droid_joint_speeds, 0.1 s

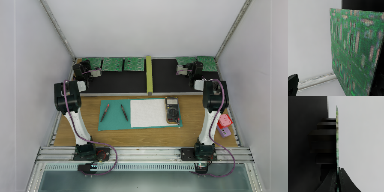R joints -1 123 71 32 -2 -91, 590 -306 107, 94 3 -35, 35 1 94, 2. L joints 12 122 70 31 9 94, 576 399 102, 94 3 -35, -35 -2 -94, 86. Camera -164 7 950, 51 0 -86, 0 -100 0

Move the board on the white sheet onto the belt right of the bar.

[0.00, 0.01, 0.01, 0.00, 0.00, 0.00, 1.00, -0.01, 0.00, -0.01, 0.00, 0.00, 0.00, 0.03]
